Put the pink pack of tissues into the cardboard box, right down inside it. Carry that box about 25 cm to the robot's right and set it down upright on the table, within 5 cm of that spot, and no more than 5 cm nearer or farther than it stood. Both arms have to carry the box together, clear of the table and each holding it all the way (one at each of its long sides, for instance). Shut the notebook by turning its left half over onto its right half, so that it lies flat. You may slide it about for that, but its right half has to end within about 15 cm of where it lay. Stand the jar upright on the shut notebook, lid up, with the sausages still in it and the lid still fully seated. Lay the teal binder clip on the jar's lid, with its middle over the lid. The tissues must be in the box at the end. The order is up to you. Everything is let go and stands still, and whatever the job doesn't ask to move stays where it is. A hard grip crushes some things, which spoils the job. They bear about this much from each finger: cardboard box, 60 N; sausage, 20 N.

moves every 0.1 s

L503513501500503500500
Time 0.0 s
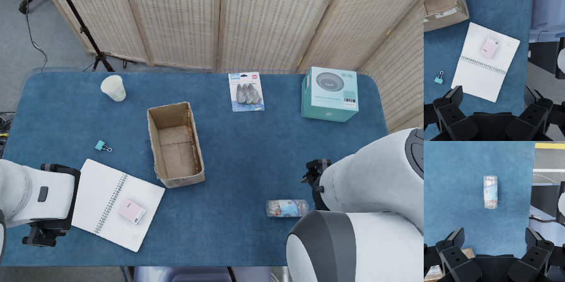C570 R554641265500600500500500400085e555556147 L428642262499600500499500400085e429556144

L506526502500506500500
L509540502500510500500
L511551502499513500500
L509546501499511500500
L509547502499511500500
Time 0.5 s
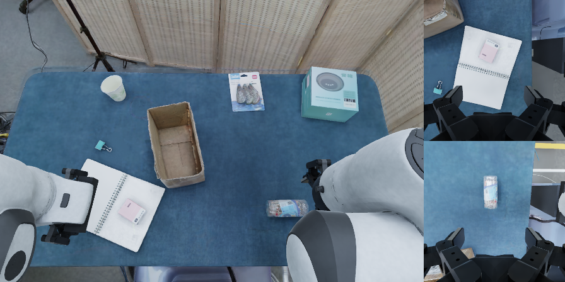C570 R554641265500600500500500400085e555556147 L430653263499600501489501401085e428555148

L509547503499512500500
L510548503500513500500
L510551503499513500500
L510554503499513500500
L510552503499513500500
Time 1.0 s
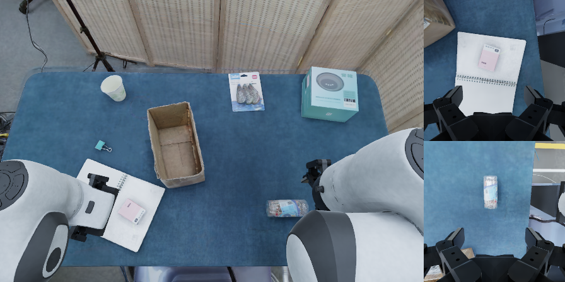C570 R554641265500600500500500400085e555556147 L434669264500600501476501403085e427551159

L510554503499513500500
L510554503499514500500
L509553502499513500500
L508552502499513500500
L507547502498512500500
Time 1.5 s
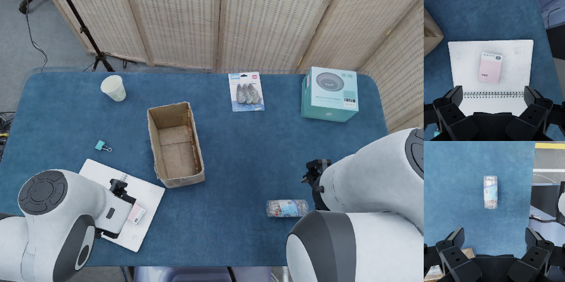C570 R554641265500600500500500400085e555556147 L438686265500600501462501408085e428548175

L506542502498510500500
L504534502499508500500
L503528503499507500500
L503524503500506500500
L502520504500506500500
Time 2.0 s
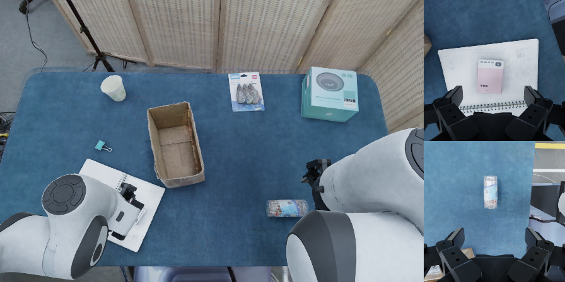C570 R554641265500600500500500400085e555556147 L440696265500600500454500411085e430548188

L502518504500505500500
L502516504499505500500
L502516504499504500500
L502515504500504500500
L502514504500503500500
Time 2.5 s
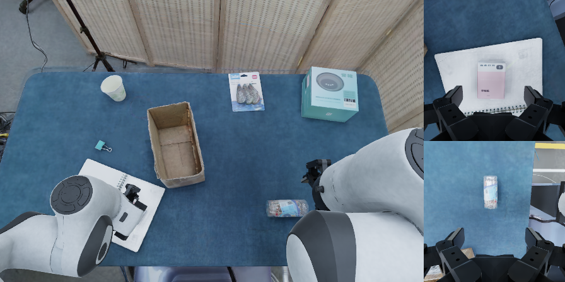C570 R554641265500600500500500400085e555556147 L441700265500600500451500413085e431549194

L501512503
L500509503
L500507503
L500505503
L500505503
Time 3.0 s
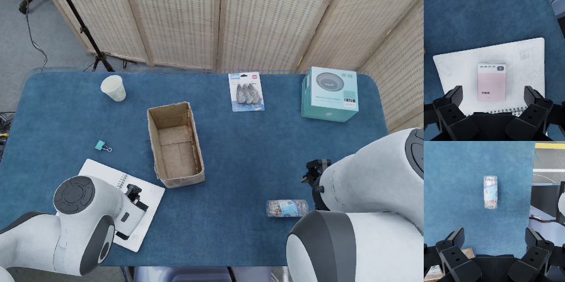C570 R554641265500600500500500400085e555556147 L441701266500600500450500413085e431549196

L499505502
L499504502
L499502501
hold
hold
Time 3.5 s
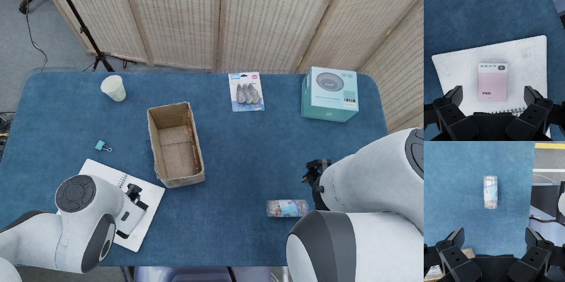C570 R554641265500600500500500400085e555556147 L441703266500600500449500414085e431550199

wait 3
L501507500
L501514501
L501515501
L501519501499499500500
L501519501
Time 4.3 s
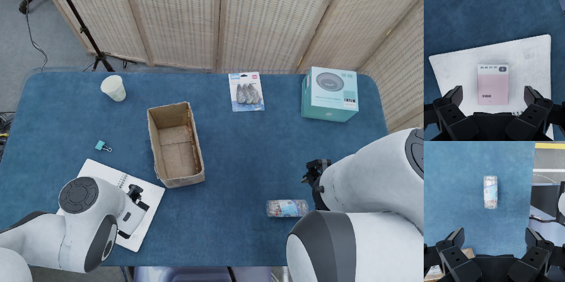C570 R554641265500600500500500400085e555556147 L441706266500600500449500414085e432551203

L502518502
L502516502
L502513502
L502512502
L502511502
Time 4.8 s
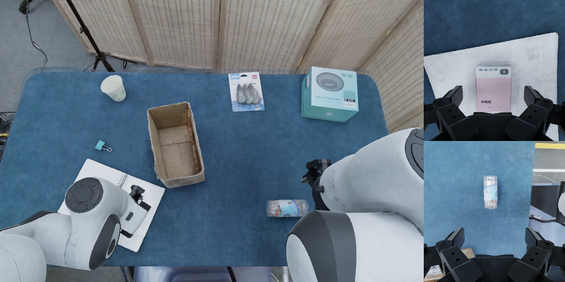C570 R554641265500600500500500400085e555556147 L441711267500600500449500414085e433553209

L502512502
L502511501
L502508501
L502505501
L502503501
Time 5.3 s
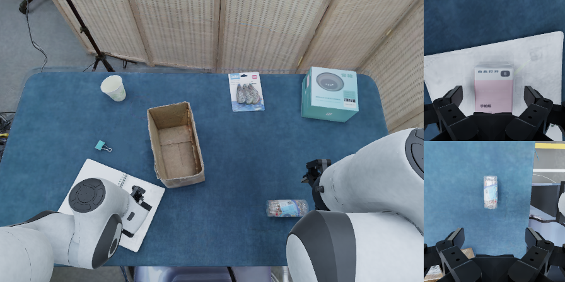C570 R554641265500600500500500400085e555556147 L441713267499600500449499414085e434554212

L502502501
L502501501
L502501500
L502501500
hold
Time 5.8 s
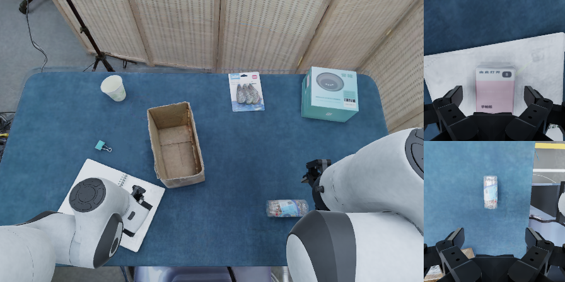C570 R554641265500600500500500400085e555556147 L441713267500600500450500413085e434554213

hold
hold
hold
hold
L499500500500499500460
L499500500500499500460
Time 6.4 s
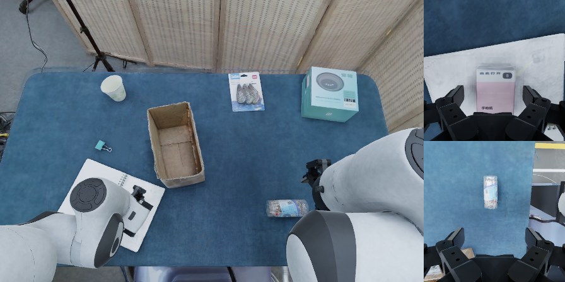C570 R554641265500600500500500400085e555556147 L441714267500600500450500413077e434555213

L499500500500499500460
L499500500500499500460
L499500500500500500460
L500500500500500500460
L500500500500500500460
